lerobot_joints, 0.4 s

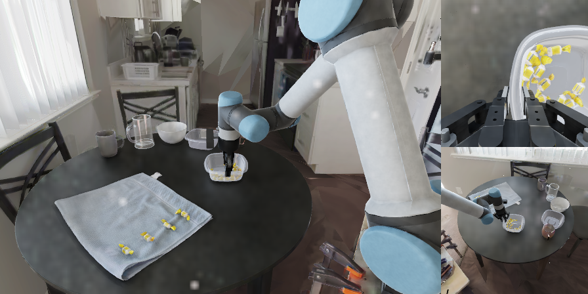R joints -205 -60 109 -147 -95 -62, 599 -150 70, 10 -14 -99, 59 -79 17, 16. Camera 143 575 551, 51 -76 -41, -83 -56 1
{"j1.pos": -204.7, "j2.pos": -59.9, "j3.pos": 108.8, "j4.pos": -147.3, "j5.pos": -94.8, "j6.pos": -61.9, "grip.pos": 19}

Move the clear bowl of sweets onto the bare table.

{"j1.pos": -204.7, "j2.pos": -63.5, "j3.pos": 107.5, "j4.pos": -142.7, "j5.pos": -94.7, "j6.pos": -61.9, "grip.pos": 0}
